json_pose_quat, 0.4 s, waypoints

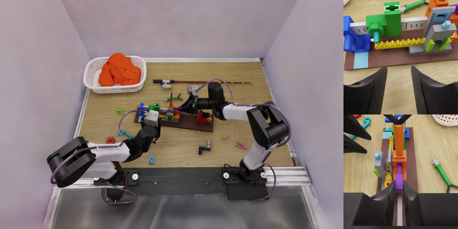R 320 -12 111, 15 95 -26, 99 -16 0, 12. L 251 125 75, 91 -23 -33, -25 -97 0, 41. Camera -183 49 938, 49 -1 -87, -1 -100 1
{"right": {"position": [0.320, -0.012, 0.111], "rotation": [0.396, -0.603, -0.514, -0.464], "gripper": 0.012}, "left": {"position": [0.251, 0.125, 0.075], "rotation": [0.071, 0.810, -0.103, 0.573], "gripper": 0.041}}

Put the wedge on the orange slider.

{"right": {"position": [0.322, -0.001, 0.112], "rotation": [0.396, -0.604, -0.514, -0.462], "gripper": 0.000}, "left": {"position": [0.251, 0.125, 0.076], "gripper": 0.042}}
